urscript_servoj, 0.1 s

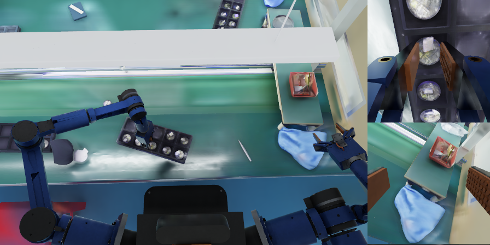R joints 85 -89 -152 76 116 -35, 324 -506 358, 80 3 -60, 30 -89 35, 75. L joints 1 58 -84 84 -73 46, 393 170 62, 1 -1 -100, 93 -37 1, 23. Camera -14 21 1295, 38 -1 -93, -2 -100 0
servoj([1.4833, -1.5469, -2.6549, 1.3236, 2.0313, -0.6079]) # right
rq_move(0) # right
servoj([0.0179, 1.0090, -1.4747, 1.4631, -1.2701, 0.8082]) # left
rq_move(178) # left

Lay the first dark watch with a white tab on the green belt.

servoj([0.0360, 1.0160, -1.4883, 1.3774, -1.1436, 0.7478]) # left
rq_move(172) # left
